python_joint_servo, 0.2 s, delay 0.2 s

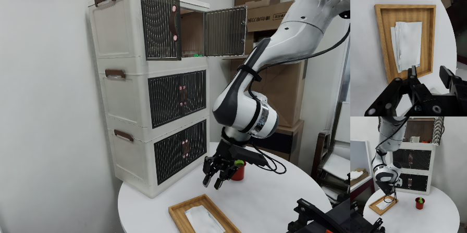R joints -33 52 35 -132 19 180 -20, 491 120 154, 10 44 -89, 13 88 45, 46. Camera 14 494 589, 85 -44 -29, -47 -88 -6
arm.servo_j([-0.578, 0.913, 0.612, -2.312, 0.337, 3.136, -0.357])
arm.gripper.move(0.046)

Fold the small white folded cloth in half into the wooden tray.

arm.servo_j([-0.584, 0.894, 0.589, -2.341, 0.333, 3.127, -0.360])
arm.gripper.move(0.045)
